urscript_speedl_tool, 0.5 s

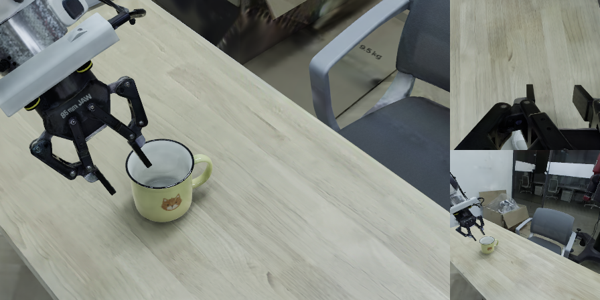R -117 582 530, 52 80 -29, -79 31 -53, 44. Camera 770, 0 72 70, 100 0 0

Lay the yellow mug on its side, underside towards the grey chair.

speedl(in_tool([-0.101, -0.004, 0.015, 0.21, 0.13, -0.37]), a=5)
rq_move(121)
